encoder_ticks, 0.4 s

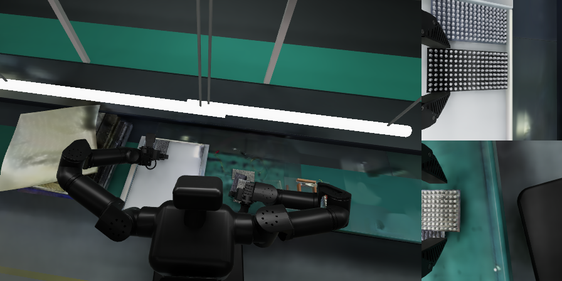R joints -78 -81 121 -150 51 6 74, 231 -214 38, 22 -3 -97, 22 98 2, 81. L joints -118 59 -151 -115 126 10 35, 465 272 27, 41 -3 -91, -9 -100 0, 67. Camera -147 -40 1260, 52 0 -86, 5 -100 2
1158,1130,3420,338,2632,2112,2885,81,703,2724,335,739,3480,2167,2441,67

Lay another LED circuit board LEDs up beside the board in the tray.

1170,1146,3428,357,2643,2122,2873,78,726,2708,338,755,3477,2152,2431,59
